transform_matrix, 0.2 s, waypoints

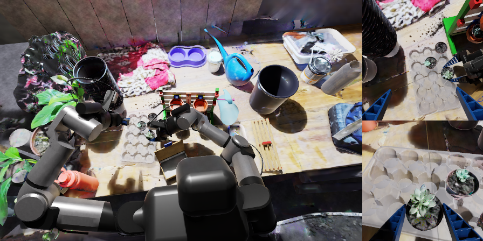R 408 181 58, -2 76 -65, 100 3 0, 55. L 416 289 313, 47 -16 -87, -32 -95 0, 92. Camera 19 30 1137, 39 -2 -92, -9 -100 -2
right matrix: -0.019 1.000 -0.024 0.408 0.645 0.031 0.764 0.181 0.764 -0.001 -0.645 0.058; gripper: 0.055
left matrix: 0.821 -0.318 0.475 0.416 -0.277 -0.948 -0.157 0.289 0.500 -0.003 -0.866 0.313; gripper: 0.092

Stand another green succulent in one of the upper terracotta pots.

right matrix: -0.019 1.000 -0.024 0.408 0.645 0.031 0.764 0.182 0.764 -0.001 -0.645 0.073; gripper: 0.014
